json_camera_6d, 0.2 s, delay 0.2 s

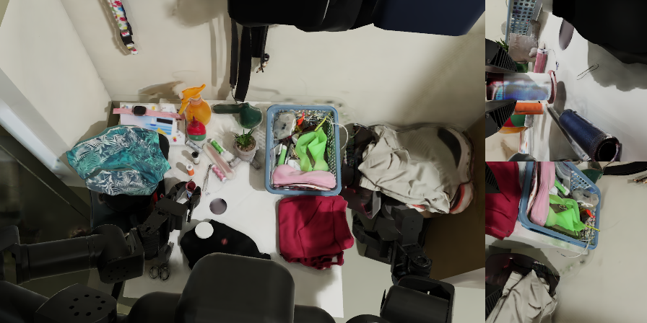R 335 129 1096, -18 -50 85, 98 -15 13, 94. L -148 78 1206, 34 -51 79, -93 -32 19, 32. Camera 1218, 2 -39 -92
{"right": {"position": [0.335, 0.129, 1.096], "rotation": [-0.065, -0.853, -0.518, 0.981, -0.150, 0.125], "gripper": 0.094}, "left": {"position": [-0.148, 0.078, 1.206], "rotation": [-0.155, 0.797, 0.584, -0.926, -0.323, 0.194], "gripper": 0.032}}

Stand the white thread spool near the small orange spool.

{"right": {"position": [0.335, 0.129, 1.096], "rotation": [-0.065, -0.853, -0.518, 0.981, -0.150, 0.125], "gripper": 0.094}, "left": {"position": [-0.151, 0.079, 1.211], "rotation": [-0.234, 0.753, 0.615, -0.902, -0.404, 0.151], "gripper": 0.018}}
